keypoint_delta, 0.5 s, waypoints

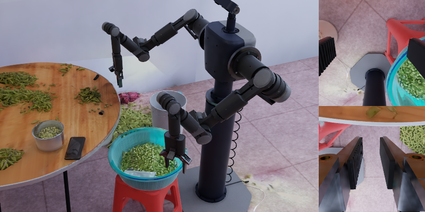R -236 1097 1838, 2 100 -1, -35 1 93, 20. L 73 1127 1150, 5 100 0, -88 5 47, 75. Camera 1157, 0 56 83, 100 0 0

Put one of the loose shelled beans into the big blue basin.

R474409366501500496494500503 L500500500500500500500500500
